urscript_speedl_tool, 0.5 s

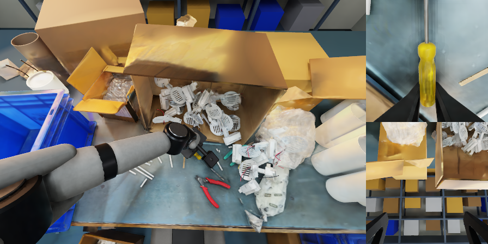R 300 166 38, 2 62 78, -100 0 3, 89. L 32 575 208, 4 100 5, -71 6 -71, 17. Camera 590, 0 86 50, 100 0 0

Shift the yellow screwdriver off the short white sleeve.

speedl(in_tool([0.000, 0.000, 0.000, 0.00, 0.00, 0.00]), a=5) # right
rq_move(3) # right
speedl(in_tool([-0.002, 0.001, 0.000, 0.00, 0.00, 0.00]), a=5) # left
rq_move(224) # left
